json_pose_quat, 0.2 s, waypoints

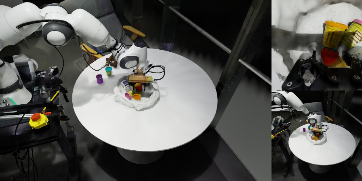R 704 27 30, 0 0 -100, -95 32 0, 66. Camera 452 -835 901, 18 69 -70, 97 -26 0
{"arm": {"position": [0.704, 0.027, 0.030], "rotation": [0.001, 0.581, -0.814, 0.001], "gripper": 0.066}}

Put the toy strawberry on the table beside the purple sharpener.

{"arm": {"position": [0.703, 0.027, 0.032], "rotation": [0.001, 0.581, -0.814, -0.001]}}
